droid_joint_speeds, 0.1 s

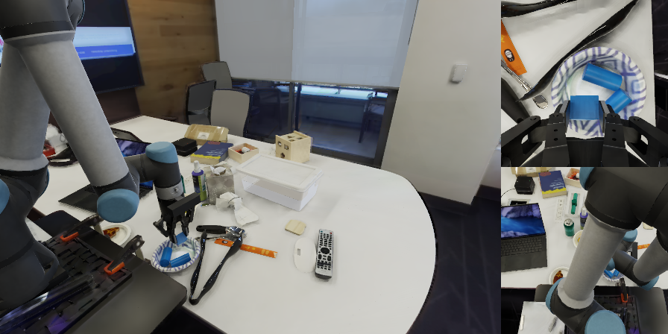R joints -219 -63 146 -173 -90 61, 350 -108 94, 0 0 -100, -99 17 0, 33. Camera -52 -639 641, 75 48 -45, 52 -85 -4

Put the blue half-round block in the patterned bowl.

[-0.01, 0.15, 0.00, -0.14, 0.00, -0.01, 1.00]
